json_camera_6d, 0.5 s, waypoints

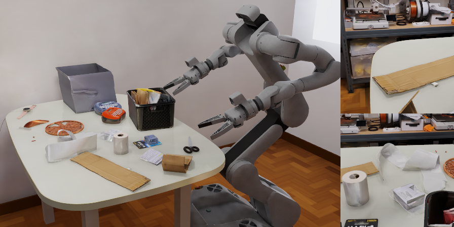R -1 -122 2112, -81 54 -23, -44 -29 85, 102. L 153 75 1704, -88 45 -17, -33 -33 88, 119. Camera 841, 0 -94 -34
{"right": {"position": [-0.001, -0.122, 2.112], "rotation": [-0.392, -0.789, -0.473, -0.439, -0.291, 0.850], "gripper": 0.102}, "left": {"position": [0.153, 0.075, 1.704], "rotation": [-0.341, -0.832, -0.437, -0.333, -0.327, 0.884], "gripper": 0.119}}

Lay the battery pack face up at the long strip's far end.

{"right": {"position": [-0.035, 0.057, 2.055], "rotation": [-0.589, -0.422, -0.690, -0.652, -0.256, 0.713], "gripper": 0.097}, "left": {"position": [0.153, 0.075, 1.704], "rotation": [-0.341, -0.832, -0.437, -0.333, -0.327, 0.884], "gripper": 0.120}}
